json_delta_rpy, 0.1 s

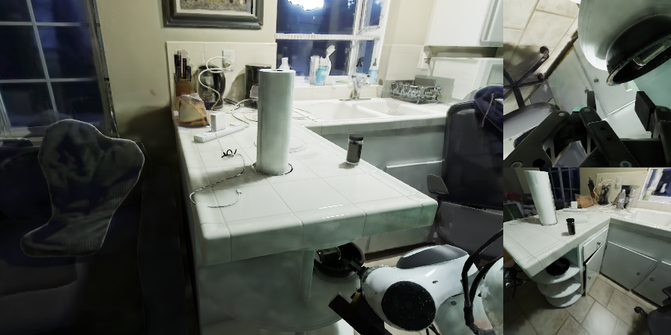R 430 -74 115, 32 -76 -57, 90 5 44, 44. Camera 307 582 660, 57 -73 -38, -79 -62 1

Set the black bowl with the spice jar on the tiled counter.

{"arm": {"position": {"x": 2.0, "y": -5.7, "z": -0.9}, "rotation": {"roll": -0.1, "pitch": -0.6, "yaw": -0.7}}}
